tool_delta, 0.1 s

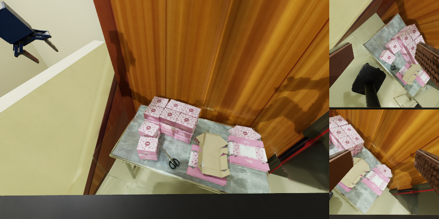R 494 239 312, -2 62 79, 86 -39 33, 75. L -467 270 544, 14 92 36, 81 -31 49, 75. Base. Camera 1110, 0 73 68, 100 0 0

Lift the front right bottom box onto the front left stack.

R500500500500500500500 L497525586502489489500 B500500500
